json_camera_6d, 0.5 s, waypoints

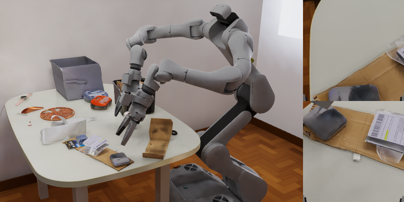R -132 74 1820, -19 97 -14, -92 -13 36, 97. L -138 167 1623, -49 86 15, -29 -33 90, 96. Camera 841, 0 -94 -34
{"right": {"position": [-0.132, 0.074, 1.820], "rotation": [-0.336, -0.196, -0.921, -0.922, -0.133, 0.364], "gripper": 0.097}, "left": {"position": [-0.138, 0.167, 1.623], "rotation": [-0.819, -0.399, -0.414, -0.295, -0.326, 0.898], "gripper": 0.096}}

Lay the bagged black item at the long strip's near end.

{"right": {"position": [-0.132, 0.067, 1.833], "rotation": [-0.359, -0.203, -0.911, -0.910, -0.139, 0.390], "gripper": 0.100}, "left": {"position": [-0.138, 0.167, 1.624], "rotation": [-0.820, -0.404, -0.406, -0.282, -0.332, 0.900], "gripper": 0.098}}
